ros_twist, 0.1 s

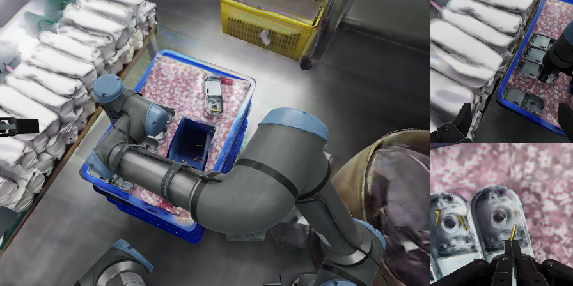R 520 219 57, 0 1 -100, -84 55 0, 3. L 374 367 438, 48 1 -87, 0 -100 -1, 88. Camera 66 -24 979, 42 -3 -91, -5 -100 1

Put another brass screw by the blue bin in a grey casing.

right_twist: {linear: {x: -0.010, y: -0.015, z: -0.056}, angular: {x: 0.01, y: 0.00, z: -0.04}}
right_gripper: {position: 0.000}
left_twist: {linear: {x: 0.000, y: 0.000, z: 0.000}, angular: {x: 0.00, y: 0.00, z: 0.00}}
left_gripper: {position: 0.088}
